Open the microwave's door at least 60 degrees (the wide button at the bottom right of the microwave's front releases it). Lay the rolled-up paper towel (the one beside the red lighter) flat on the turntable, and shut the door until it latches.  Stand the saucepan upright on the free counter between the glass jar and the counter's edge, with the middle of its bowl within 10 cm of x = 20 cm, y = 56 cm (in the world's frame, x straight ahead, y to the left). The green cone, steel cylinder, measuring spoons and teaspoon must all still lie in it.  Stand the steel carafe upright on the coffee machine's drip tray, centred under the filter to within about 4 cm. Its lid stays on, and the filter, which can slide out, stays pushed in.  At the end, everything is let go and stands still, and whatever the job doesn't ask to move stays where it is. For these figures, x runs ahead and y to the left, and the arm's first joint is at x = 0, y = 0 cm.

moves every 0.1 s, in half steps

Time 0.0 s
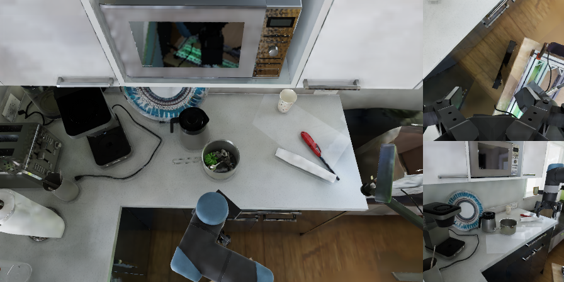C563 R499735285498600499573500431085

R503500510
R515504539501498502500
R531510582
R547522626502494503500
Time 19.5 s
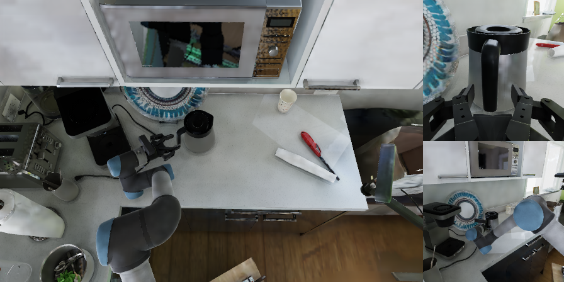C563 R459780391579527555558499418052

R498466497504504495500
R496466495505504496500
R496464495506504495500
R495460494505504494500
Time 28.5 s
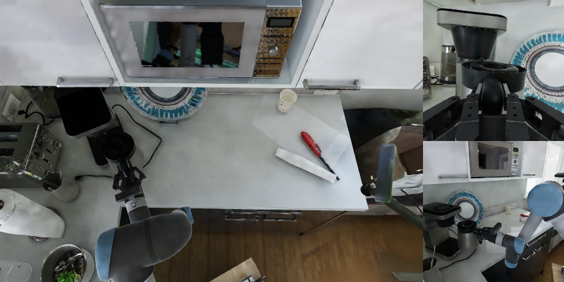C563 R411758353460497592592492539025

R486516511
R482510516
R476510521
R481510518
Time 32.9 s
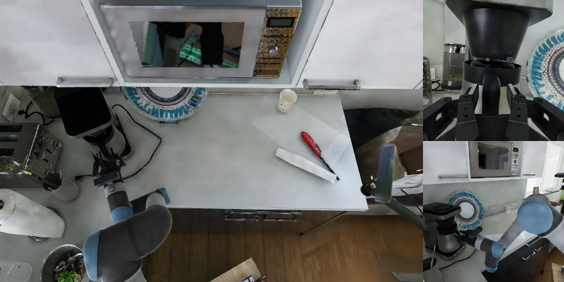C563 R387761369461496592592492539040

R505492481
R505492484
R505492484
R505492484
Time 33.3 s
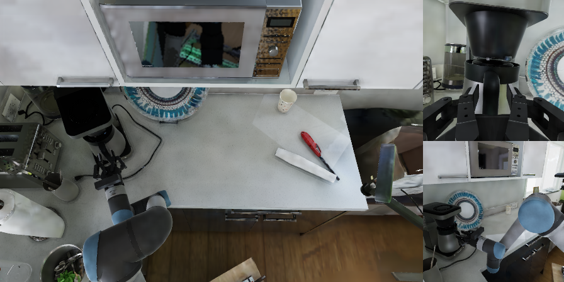C563 R388761366461496592592492539040

R505492486
R503492488
R501492489
R503492490
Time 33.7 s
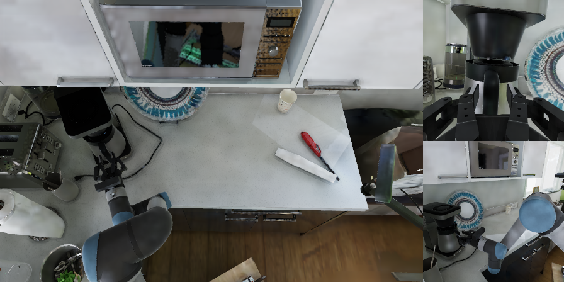C563 R389761364461496592592492539040

R503492490
R501492492
R503484488502500499460
R506476482502500499460
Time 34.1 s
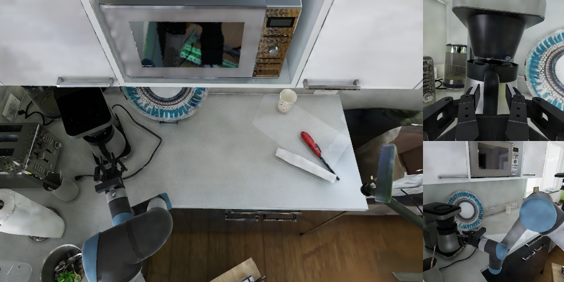C563 R389761363461496592592492539029

R505478484500500500463
R501486492501498502479
R498492497501498502494
R500494497
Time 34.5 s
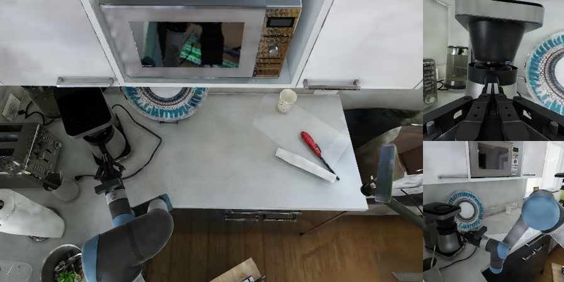C563 R390759361460496592592492539001

R500496497
R500496497
R499496498
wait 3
R516484511500502503499
R562446540499508511499
R630392576497518525499
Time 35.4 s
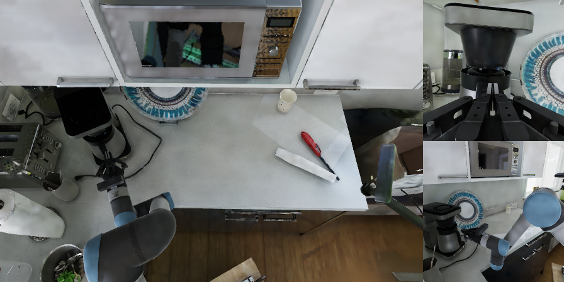C563 R396753365463495593593496537001

R701340599497526538499
R757304599498530547499
R681366560499520531499
R699358540501520534499
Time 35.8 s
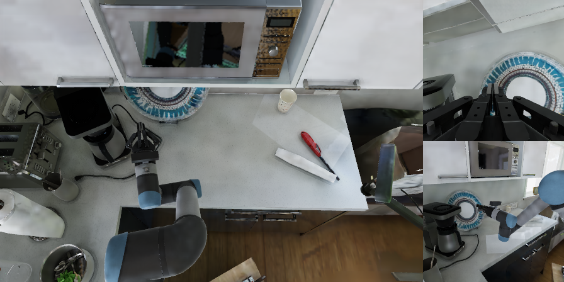C563 R433724380480489597596519522001

R731340520502524539499
R708358516504520535499
R695368490505520532499
R695370470506520534499
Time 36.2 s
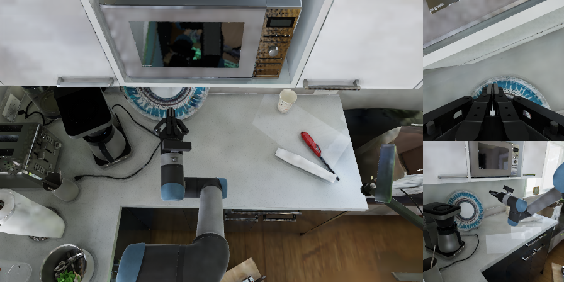C563 R470698381496483599591539511001

R673382472505518529499
R639406463506514524499
R613426463506512518499
R613424460508512519499
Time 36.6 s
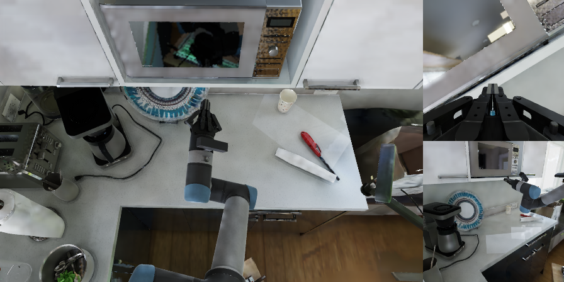C563 R497679374508479597585553504001

R549468482503504508499
R513494497
R503504500
R503504500
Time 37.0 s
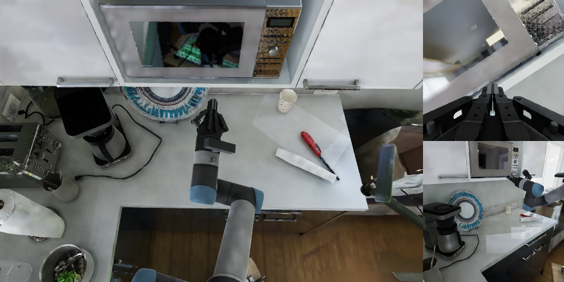C563 R501677372510479597584555504001

R503504500
hold
R508500507498500504499
R524498522493494513499
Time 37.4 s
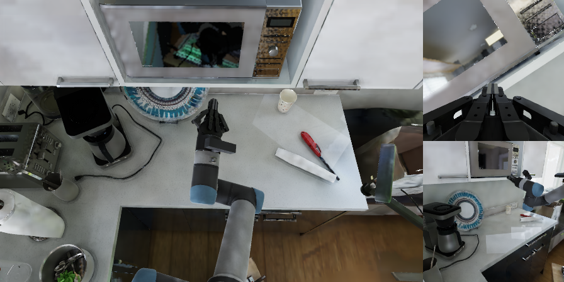C563 R501677373510480597583556503001

R549494540487488528499
R573490552480482543499
R593484554477480556499
R608478545473480566499
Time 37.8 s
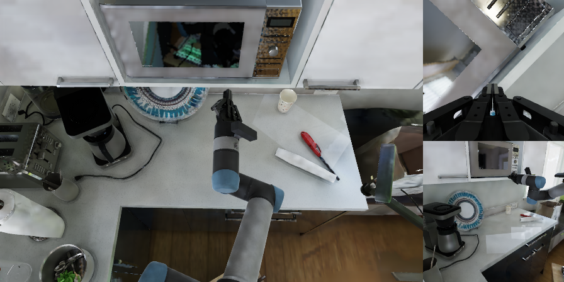C563 R515676382503494600564577503001

R617472533474480574499
R618466515473484576499
R610462501475486575499
R595462489478490566499
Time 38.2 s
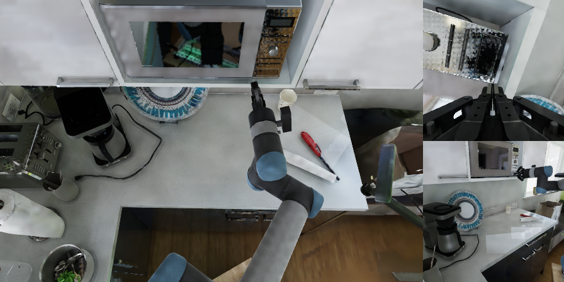C563 R535671385491510599521597492001

R572466485483492554499
R546474487490496533499
R519484492497498515499
R504492499
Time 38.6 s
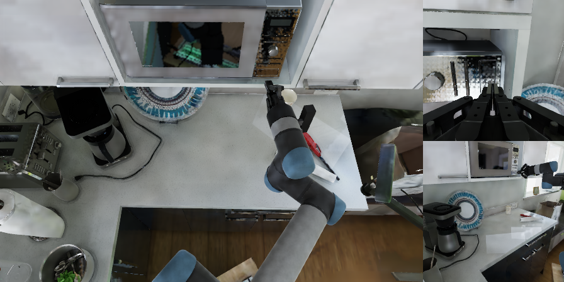C563 R543667383486514598502599486001

R499494498
hold
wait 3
R497498512
R497498525
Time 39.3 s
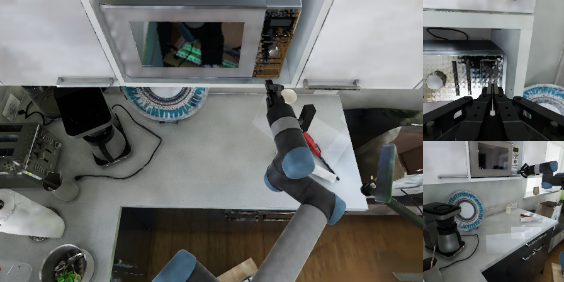C563 R543666384486513598502599487001

R496500534
R497502535
R496502534
R497502528
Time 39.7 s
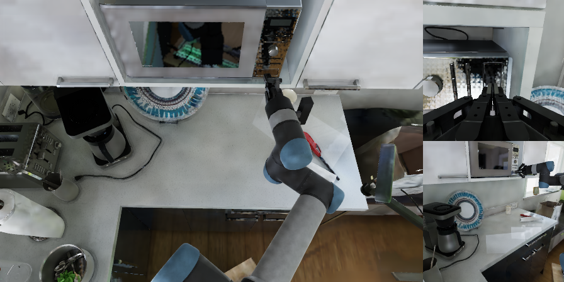C563 R542666389486513598502599487001

R498502520
R499504516
R499504516
R501504517
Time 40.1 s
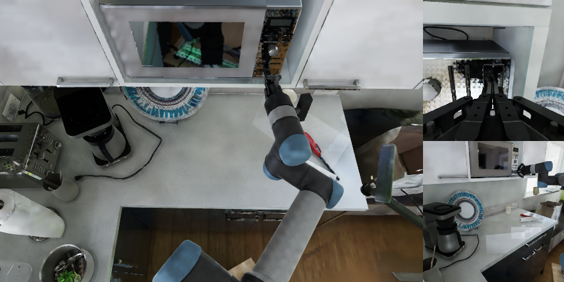C563 R542666392486513598502599487001

R500504513
R501504507
R492504493
R486504483
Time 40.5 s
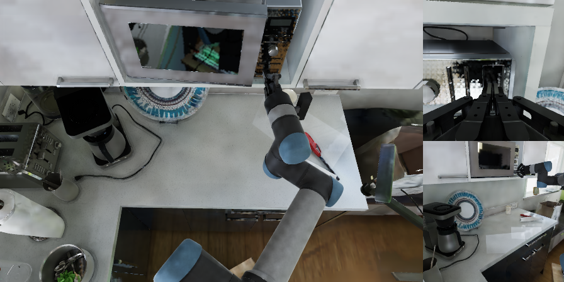C563 R542666392486513598502599487001

R484504479
R479502486
R472502494
R465502497
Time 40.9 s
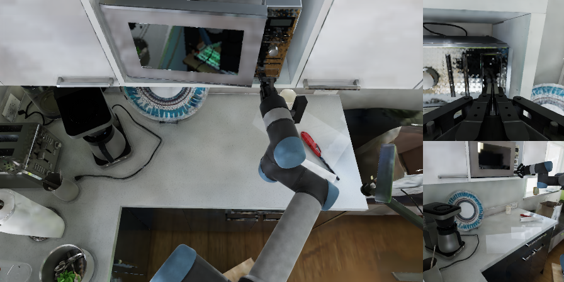C563 R538667390486514598502599487001

R476502498
R483500498
R489500499
R487500500
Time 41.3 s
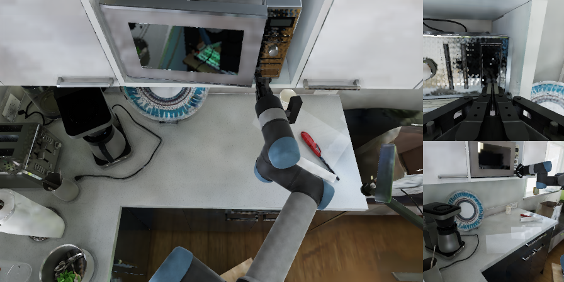C563 R535667390486514598502599487001

R487500500
R487500487
R486500475
R484500467500496500499
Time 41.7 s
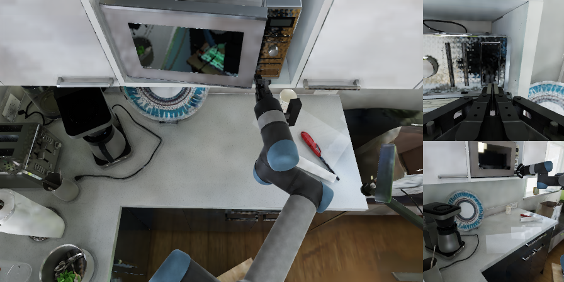C563 R535667388487514598502599487001

R484500467
R483500465500494500499
R483500465500494500499
R485500474500494500499
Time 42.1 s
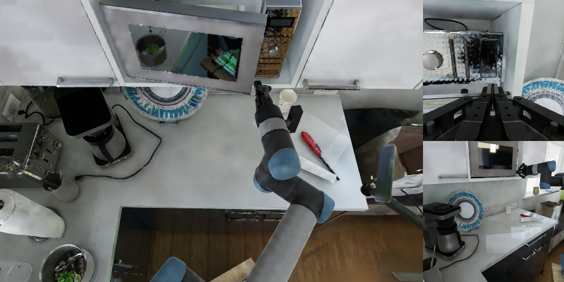C563 R535667382486514598502599486001

R482500474500494500499
R481500472
R480500465500494500499
R479500466500494500499
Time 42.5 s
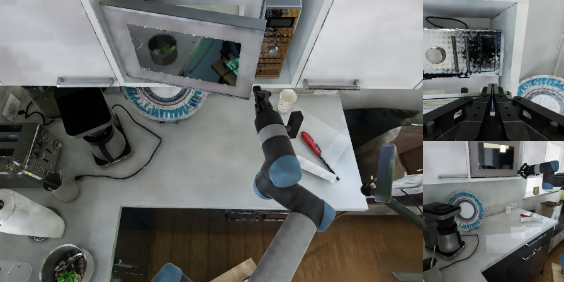C563 R534667377485514598502599486001

R479500466500492500499
R479500466500494500499
R480500475500494500499
R480500475
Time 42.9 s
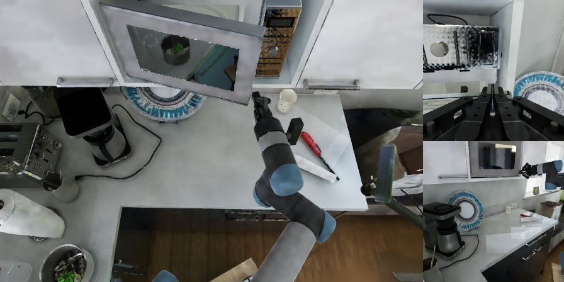C563 R533667372483514598502599486001

R479500473
R476500466500494500499
R474500467500494500499
R474500467500494500499
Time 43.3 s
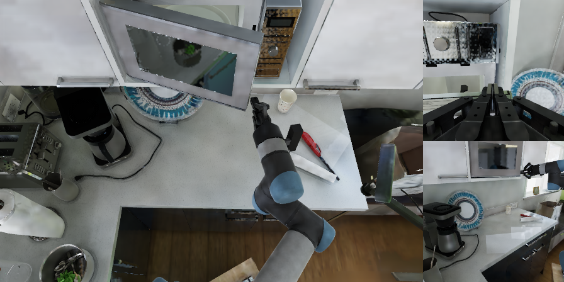C563 R531667366482514597503599486001

R474500467500494500499
R478500474500494500499
R492500483497486500499
R507500492494478499499
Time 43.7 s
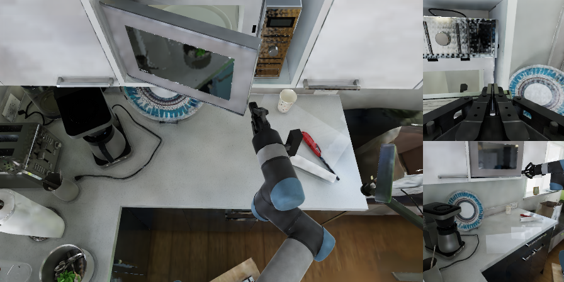C563 R530667362478515596503599485001

R511500494494478499499
R511500507496484498499
R509500521496488498499
R512500531496486498499
